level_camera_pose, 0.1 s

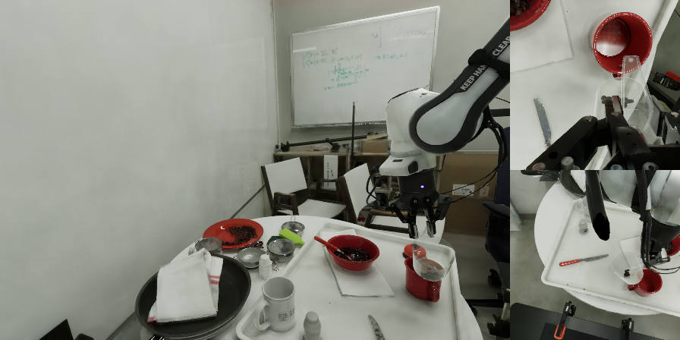R 396 328 554, 14 98 -11, 95 -17 -25, 26. Camera 534, -2 25 97, 100 7 0
R599582388514598489595483475026

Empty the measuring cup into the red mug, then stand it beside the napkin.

R608580395517599500588485455000
